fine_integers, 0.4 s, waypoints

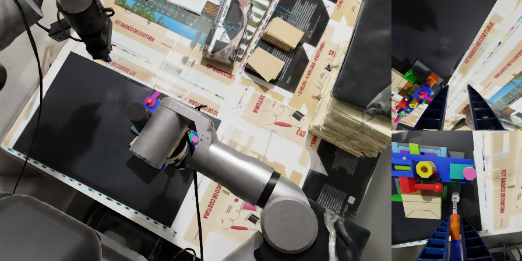R 297 -59 146, -1 0 -100, -17 -99 0, 17. L 477 222 187, -3 -8 -100, 87 50 -7, 32. Camera 229 -168 971, 19 10 -98, 44 -90 0
29663,-5880,14620,-31267,2664,141,1685,47689,22238,18717,15661,27093,-1346,3250

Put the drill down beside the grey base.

29685,-5821,13449,-31252,2680,87,392,47697,22226,18725,15663,27097,-1345,3236
